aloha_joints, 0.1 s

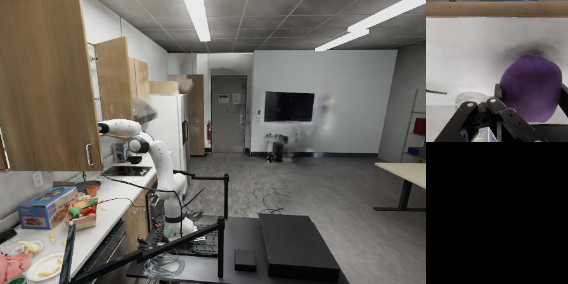R joints -12 20 14 -65 -2 131 -4, 814 -9 558, 71 6 -70, -8 100 0, 64. Camera -377 1211 887, 9 -97 -23, -100 -10 0
[-0.209, 0.355, 0.250, -1.138, -0.043, 2.278, -0.073, 0.73]

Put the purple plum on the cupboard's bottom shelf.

[-0.207, 0.349, 0.248, -1.146, -0.051, 2.280, -0.059, 0.85]
